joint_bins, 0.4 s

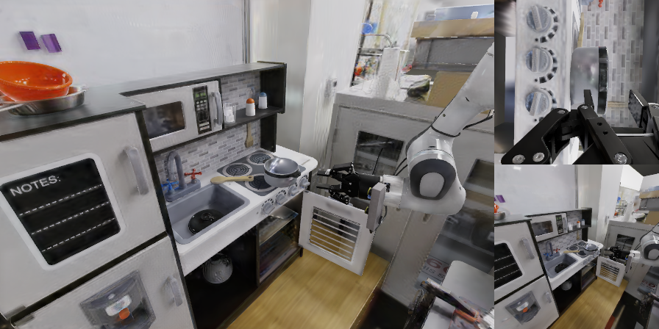R joints -57 29 20 -141 118 109 -85, 551 -145 313, 94 34 -7, 7 3 100, 42. Camera 221 451 732, 66 -58 -48, -67 -74 -4

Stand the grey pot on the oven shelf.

137 137 135 142 141 138 127 120
